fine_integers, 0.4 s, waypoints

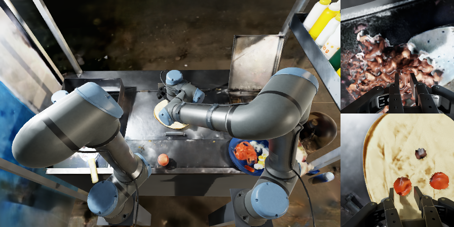R 479 43 274, 0 1 -100, 81 -59 -1, 36. L 374 531 262, 1 0 -100, -98 21 -1, 20. Camera -114 38 1181, 55 3 -83, 2 -100 -2
47907,4334,27398,-27939,-14227,3,3640,37433,53102,26197,-19780,24355,-70,2049

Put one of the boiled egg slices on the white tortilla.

46569,-9706,31095,-26996,-16030,-55,3615,37420,53094,26167,-19783,24351,-67,1764
